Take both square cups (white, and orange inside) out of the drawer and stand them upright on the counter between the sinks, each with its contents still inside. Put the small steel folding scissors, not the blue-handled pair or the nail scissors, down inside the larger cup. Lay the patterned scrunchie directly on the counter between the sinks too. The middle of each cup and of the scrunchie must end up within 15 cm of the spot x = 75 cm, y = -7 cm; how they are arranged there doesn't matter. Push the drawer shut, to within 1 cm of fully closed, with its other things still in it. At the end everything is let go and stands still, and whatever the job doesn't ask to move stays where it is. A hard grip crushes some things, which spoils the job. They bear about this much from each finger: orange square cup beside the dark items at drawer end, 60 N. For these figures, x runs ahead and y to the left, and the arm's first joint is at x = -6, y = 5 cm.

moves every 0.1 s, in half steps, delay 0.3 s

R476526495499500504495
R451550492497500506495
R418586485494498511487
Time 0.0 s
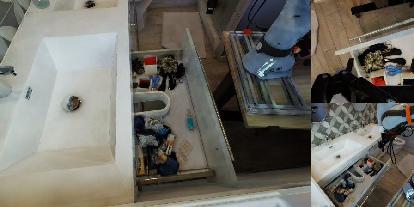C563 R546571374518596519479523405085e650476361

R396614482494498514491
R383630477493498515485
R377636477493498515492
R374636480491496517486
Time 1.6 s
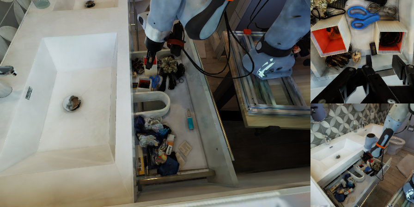C563 R491637363480598503486501401035e577486371

R483494503
R487490504
R491492506
R496494504
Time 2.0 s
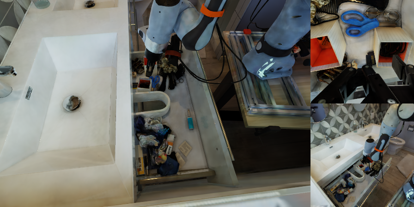C563 R490644362480598502486499401035e569492371

R500496503
hold
hold
hold
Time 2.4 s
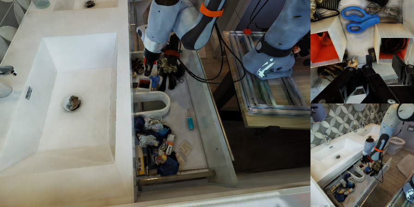C563 R489643362479598503486500401035e569492371

hold
R477520500501500501500
R453546498503500506500
R453572495
R461596491500500503500
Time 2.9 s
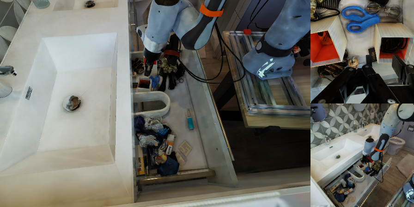C563 R489643363479598503486501401035e568493370

R487598493497500497500
R506588494497500494500
R507560499
R501536501
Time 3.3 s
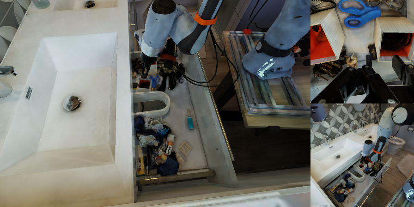C563 R485651362477597504486501401035e564498367

R494520500
R494512500
R494512500
R497514500
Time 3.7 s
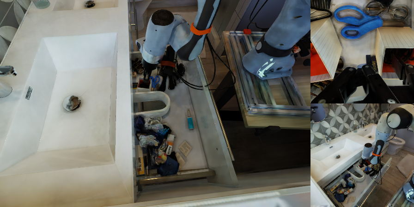C563 R486657362479598504486501401035e560502366

R497514500
R499512499
R499508499
R499504499
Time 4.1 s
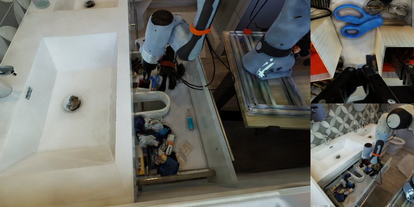C563 R486657362479598504486501401035e559503366

hold
hold
hold
hold
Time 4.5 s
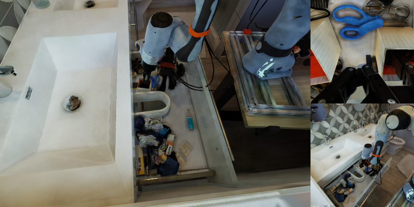C563 R486659362479598504486501401035e558504366

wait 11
R501496501499502499466
R501494501499502499466
R501496501499500499469
R503496500499500499479
R503496500499500499488
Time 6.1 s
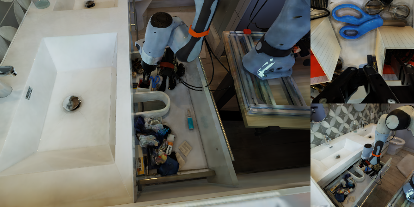C563 R486659362479598503486500401017e558504366

R503498500
R503498500
R503498503
R511482503
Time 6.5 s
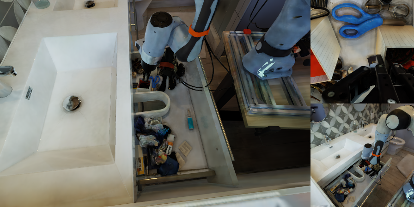C563 R485658361479598503485500401003e558504367

R518464502500498497498
R544434505500498494498
R565410509499498493498
R578380519
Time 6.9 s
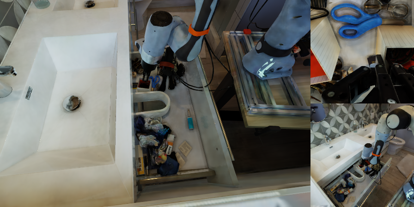C563 R486657361480598502485499401003e561501369

R583360531
R576340541504498499498
R567326546506496500498
R546314550508496500498
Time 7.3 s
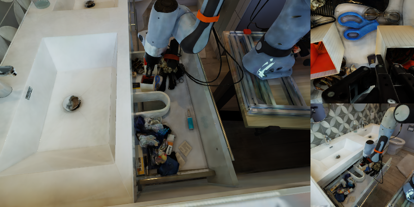C563 R493644363482598500485498401003e571492372

R526308550510496502498
R502304548506496500498
R484302544501496499498
R439330546497492497498
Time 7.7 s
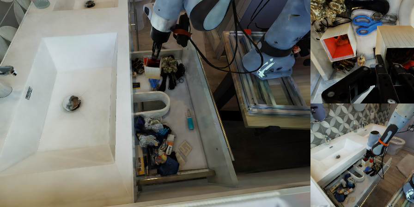C563 R498616370482598503485500401003e595477372

R395358550493488496498
R358404555492486497498
R335442560490486498498
R317480567490486498498
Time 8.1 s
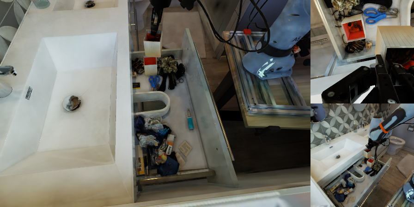C563 R495592376483599504488502401003e607473368

R304504571493484499498
R295518577496484499498
R290524582499482499498
R287524585500484500498
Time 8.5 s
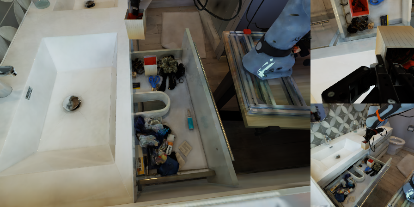C563 R476582384483599499494498400003e598476373

R285522587500484503498
R283512592503484506498
R292506591504484507498
R331508573506486506498
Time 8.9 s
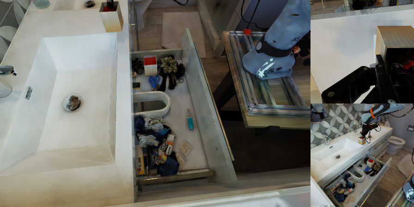C563 R450582395482598497502497400003e578488383

R379542557507492507498
R424574546508494509498
R466584528508496503498
R481578515508498500498
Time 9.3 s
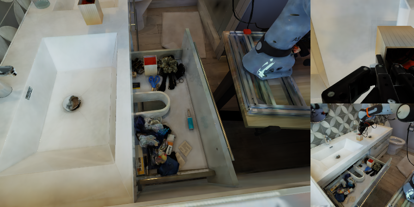C563 R429582406480598495509497400003e562503390

R484552510508498500498
R484532507508498503498
R483522505508498503498
R483520505508498503498
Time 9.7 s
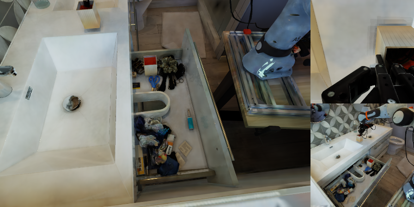C563 R428591408481598495510496401003e558510392

R484520507508498503498
R484520507508500503498
R486520505507500501498
R489518503
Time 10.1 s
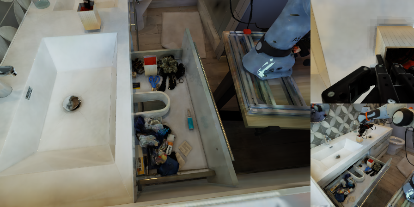C563 R427591409480598496510498401003e558510391

R491510503
R494502503
R496500501
hold
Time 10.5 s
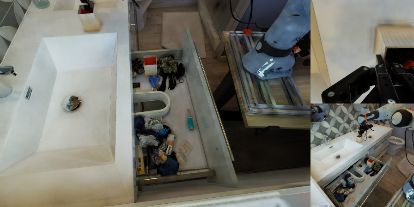C563 R426594409480598498511500401003e557511391

hold
hold
hold
hold
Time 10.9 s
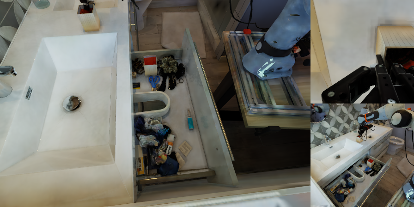C563 R425594409479598498511500401003e557512391

hold
hold
R503500500500500500523
R503498500500500500523
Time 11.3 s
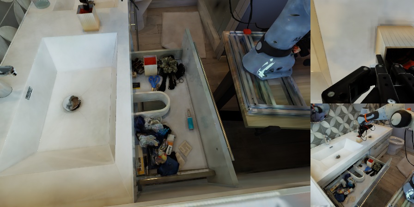C563 R425594409479598498510500401003e556512391

R503498500500500500521
R503498500500500500511
hold
hold
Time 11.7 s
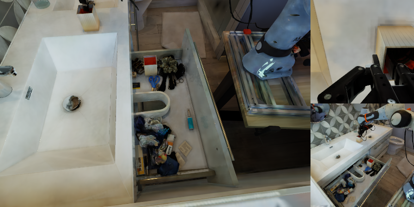C563 R425594409479598498510500401024e556512391

R521472502
R540446503503502497500
R569430499504512499500
R599424496507522499500
R633448465503546497500
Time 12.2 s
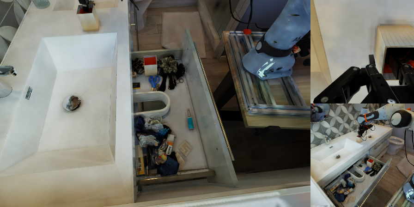C563 R425592409479598499510501400026e558510390

R656472437500566497500
R674502409494580494500
R682518395490588493500
R685524392487590493505
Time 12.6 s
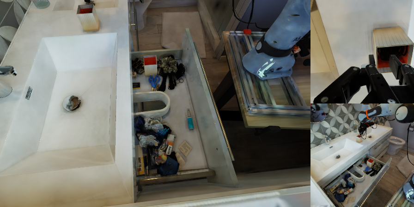C563 R435583406479598503491501400026e566498386

R684524393484592496505
R682522395483592497506
R681522393482594498500
R675534393480596500500
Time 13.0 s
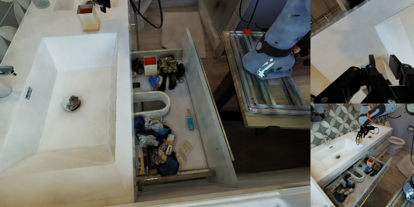C563 R456586390486599506449498414031e580485378

R670546393479596501500
R647584401480592500500
R624616410480586500500
R591644430483574500500
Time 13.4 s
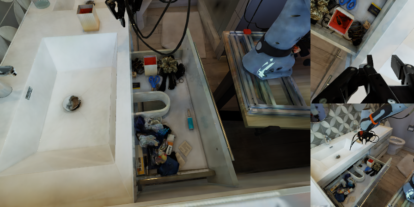C563 R478592374490599503415493448032e592478371

R563662447486562500500
R536672465487552501500
R516680473490544501500
R509684480491540503500
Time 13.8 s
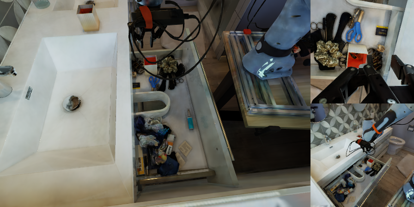C563 R493610362491600500401491486032e593477369

R506686483493538501500
R524662485492532500500
R538636485493526499500
R527584490496518499500
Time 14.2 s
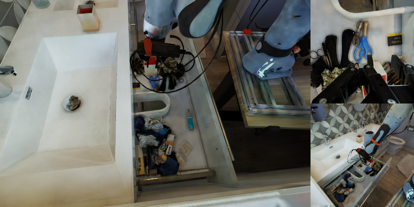C563 R497639358490599497401490510032e577486369

R514542495497510500500
R503510497499506501500
R496496499
R496492499
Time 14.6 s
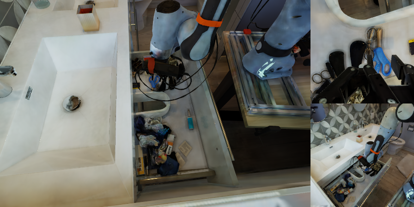C563 R502653357491599495402492518032e567494369

R497494500
R500494500
R501496499
R501496499
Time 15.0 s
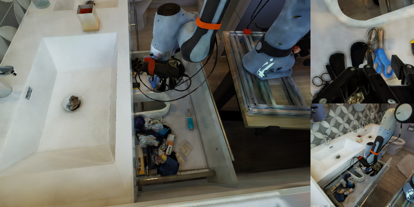C563 R501653357490599495402492519032e566495369

R503496500
R503496500
R503496503
R504498501
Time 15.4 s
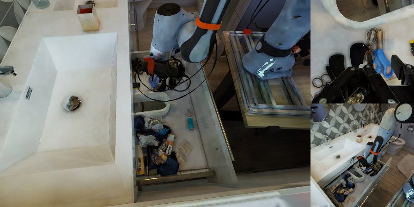C563 R501653357490599495402491520032e566495368

R506500503
R507500501
R506500500
hold
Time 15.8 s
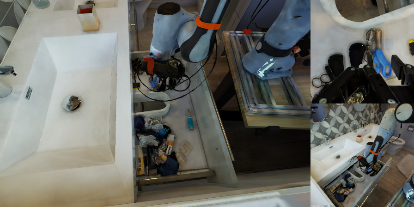C563 R501653357490599495402491520032e567495368

hold
hold
hold
hold
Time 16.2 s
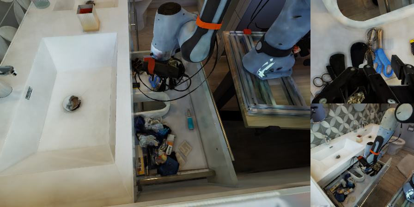C563 R502653357490599495402491520032e567494368

R485526493501500501500
R469552483503500503500
R468572470
R469590457500498503500
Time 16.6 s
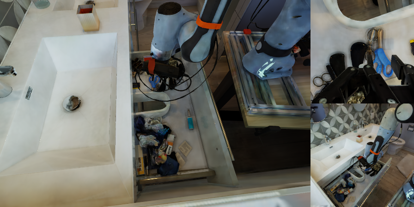C563 R502653357490599495402491519032e566495367

R478598460
R482598470
R486584483497504500500
R489570491
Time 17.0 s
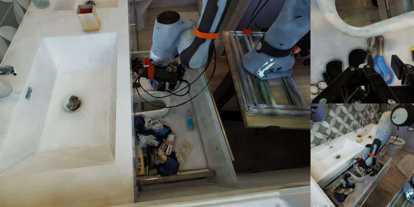C563 R500660352489599496402490516032e562500364

R489552494
R490540496499506499500
R487534496
R487530496
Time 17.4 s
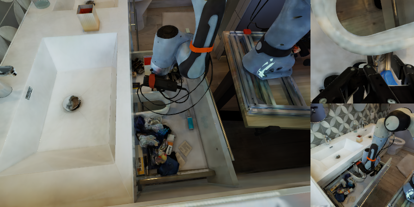C563 R501669350490599495402491516032e557507362

R490532496
R493532496
R493530496
R493526496
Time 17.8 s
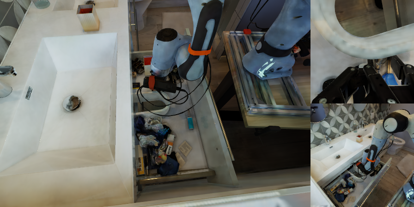C563 R501671350490599495402491516032e555509362

R490522496
R490520496
R490520496
R490520496
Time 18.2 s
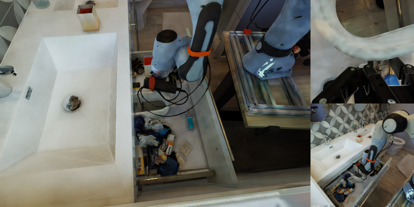C563 R501672350491599495402492516032e555510362

R490520496
R493516496
R496512496
R499512496
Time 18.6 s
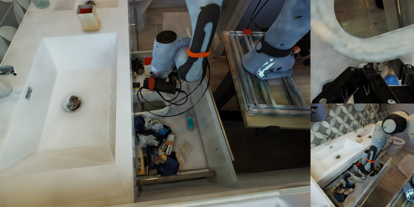C563 R500673350490599495402491518032e554510362

R500512497
R500510497499500499469
R500510497499500499469
R503510497499500499472
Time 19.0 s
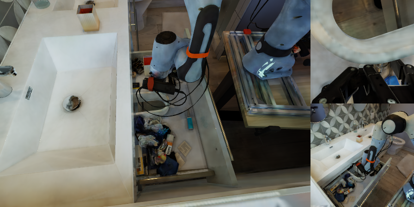C563 R500673350490599495402491518032e554511362

R510512499500500497482
R510512499500498497482
R511512497500498497482
R510512499
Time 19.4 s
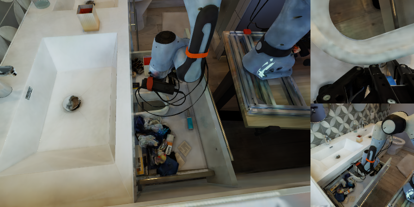C563 R498673350489599495402490518018e554511362

R510512499
R510512499
R510512499
R510512499
R510512499
R521490499499498496490
R531470500499498493490
R545430503499498493490
R558392505497498491490
R551352501494498491490
R540326498492498494490
R524330510480496497490
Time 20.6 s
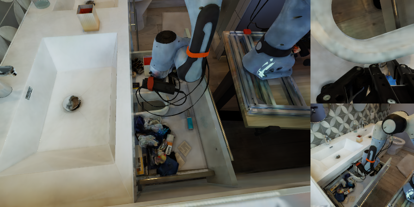C563 R501670350490599495402491518018e557507363

R518356524476492498490
R512374541469490500484
R509400547473488501485
R494430556465488504485
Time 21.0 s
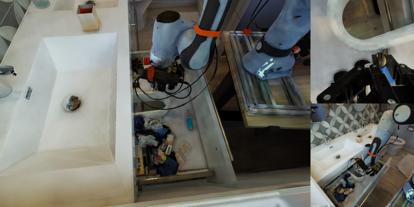C563 R501650347491599487402493520016e567495371

R479454562456486507490
R472468566446484508490
R462478567436484509490
R453480569426484510490
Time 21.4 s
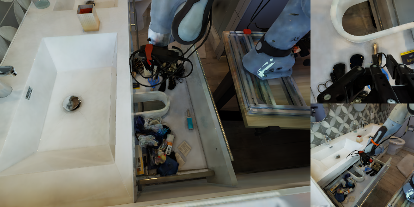C563 R499639355490595470402495518016e575491390

R444478571418482510490
R438476577414480512490
R433474585411480512490
R463474597428482509490
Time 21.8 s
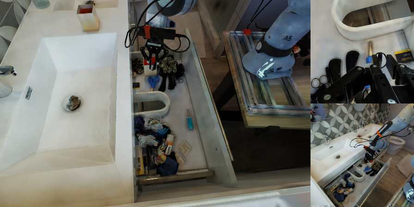C563 R496638367492581442401499513016e580501412

R497478612446484505490
R512484581470488504490
R511482548486490503490
R507478518496490504490
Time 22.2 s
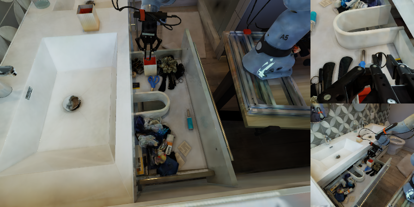C563 R490636381495554416400501506016e583518430

R507478504500490503490
R508478503503490503490
R510480504503490503490
R510482507503492503490
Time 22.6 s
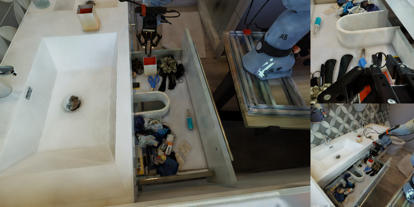C563 R491636386495547412400501506016e584525435

R508488509501494501490
R508492509
R507496504
R506500503
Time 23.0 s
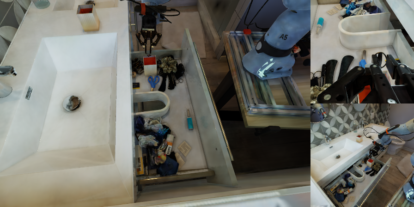C563 R491634386498548412400500502016e584524434

R506502503
R506504500
R506504500
R504502499
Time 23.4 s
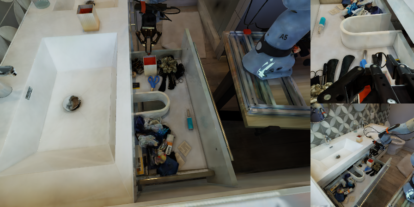C563 R491633387499548412400500501016e584524434

hold
hold
hold
hold
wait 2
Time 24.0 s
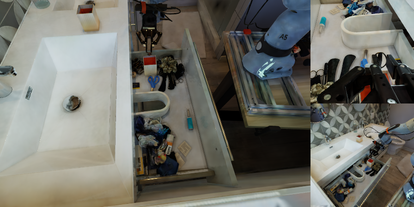C563 R492634387499548412400500501016e584524434

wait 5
R489526503
R479550507499500501490
R479576504
R476594501
R477596497
R482592496
